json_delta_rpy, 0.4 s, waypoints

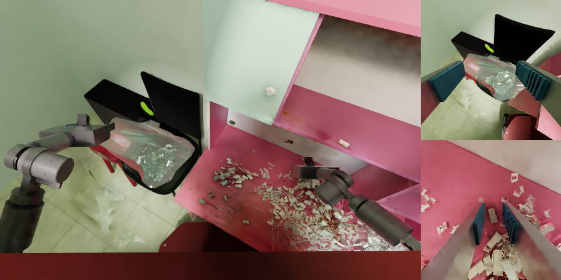R 426 -403 30, 50 -2 -87, -3 -100 1, 25. L 468 373 291, 74 0 -67, 1 -100 1, 74. Base. Camera 60 -1 845, 54 -1 -84, -1 -100 0

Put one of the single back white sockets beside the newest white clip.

{"right": {"position": {"x": -0.3, "y": -2.5, "z": 1.0}, "rotation": {"roll": 0.3, "pitch": 0.6, "yaw": 4.4}, "grip": 0.32}, "left": {"position": {"x": 0.0, "y": 0.1, "z": -0.1}}}
